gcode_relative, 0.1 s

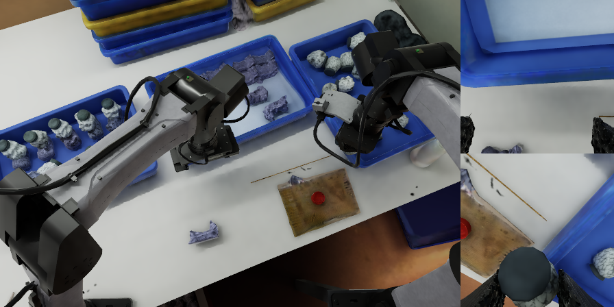R 339 -255 125, -2 -1 -100, 85 -53 -1, 39. L 316 52 95, -2 2 -100, 29 -96 -2, 84. Camera 103 2 702, 35 -1 -94, -2 -100 0

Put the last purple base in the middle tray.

T1 G91 G1 X0.0 Y0.0 Z0.0 A0.0 B0.0 C0.0 S32.1
T2 G91 G1 X-13.0 Y1.1 Z0.0 A0.3 B0.2 C0.1 S85.5
